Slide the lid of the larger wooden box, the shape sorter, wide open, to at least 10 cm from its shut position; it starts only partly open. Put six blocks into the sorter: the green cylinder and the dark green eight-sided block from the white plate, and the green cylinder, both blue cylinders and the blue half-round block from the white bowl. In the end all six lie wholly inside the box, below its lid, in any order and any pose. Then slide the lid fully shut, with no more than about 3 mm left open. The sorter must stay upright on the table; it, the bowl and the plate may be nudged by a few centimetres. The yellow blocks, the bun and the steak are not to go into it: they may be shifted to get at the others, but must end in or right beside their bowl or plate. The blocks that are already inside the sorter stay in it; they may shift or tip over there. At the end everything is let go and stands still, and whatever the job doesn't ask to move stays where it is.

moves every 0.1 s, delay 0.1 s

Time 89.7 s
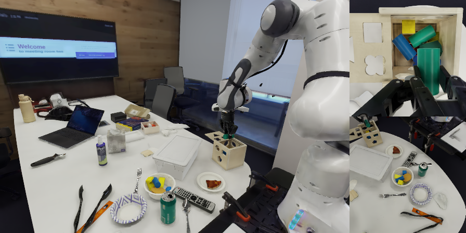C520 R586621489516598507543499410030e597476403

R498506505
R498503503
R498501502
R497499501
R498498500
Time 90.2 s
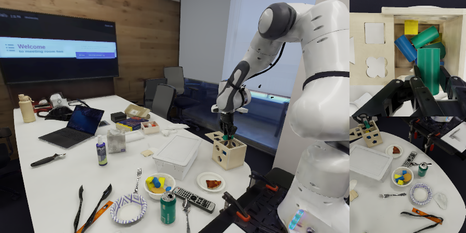C520 R586623491517598506544499410030e596478405

R498498500
R499499499
hold
hold
R500499498
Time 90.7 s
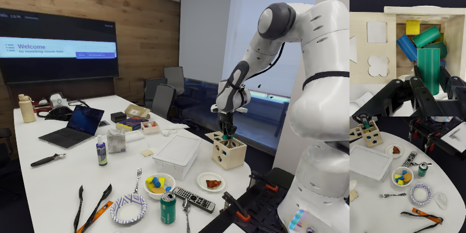C520 R586623491517598507544499410030e596478405

R500499498
R500499497
R500514497
R500528497
R500537498
R500535500
R499533502
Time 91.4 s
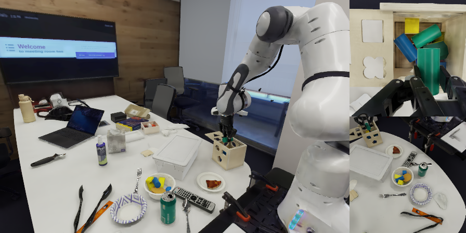C520 R586628490516599507545499410030e595480407

R499527505
R499523507
R499521507
R499519507
R499517507
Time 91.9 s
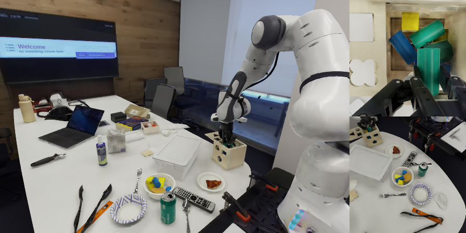C520 R586636489515599506545499411030e594486411

R499515507
R500514507
R500514507
R500512507
R500510506
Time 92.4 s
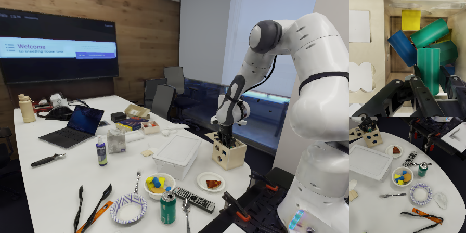C520 R586640489515599506544499410030e594488413

R500507506
R500505506
R500504506
R500504506
R500504505
